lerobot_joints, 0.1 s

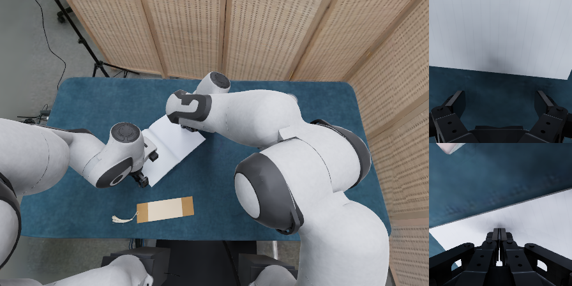R joints 17 42 14 -104 30 151 19, 573 120 26, -3 42 -91, -90 -40 -16, 1. L joints 21 9 -16 -158 39 154 -39, 337 287 23, -14 22 -97, -61 -78 -9, 77. Camera 156 -15 858, 38 0 -92, 7 -100 2
{"right_j1.pos": 16.5, "right_j2.pos": 42.5, "right_j3.pos": 13.5, "right_j4.pos": -103.6, "right_j5.pos": 30.1, "right_j6.pos": 151.5, "right_j7.pos": 19.5, "right_grip.pos": 1, "left_j1.pos": 21.3, "left_j2.pos": 9.2, "left_j3.pos": -16.2, "left_j4.pos": -157.7, "left_j5.pos": 39.1, "left_j6.pos": 154.4, "left_j7.pos": -39.5, "left_grip.pos": 91}

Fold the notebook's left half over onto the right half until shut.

{"right_j1.pos": 16.5, "right_j2.pos": 46.8, "right_j3.pos": 13.7, "right_j4.pos": -101.2, "right_j5.pos": 30.3, "right_j6.pos": 153.5, "right_j7.pos": 18.2, "right_grip.pos": 0, "left_j1.pos": 21.1, "left_j2.pos": 12.7, "left_j3.pos": -15.5, "left_j4.pos": -155.9, "left_j5.pos": 40.3, "left_j6.pos": 155.4, "left_j7.pos": -40.5, "left_grip.pos": 91}
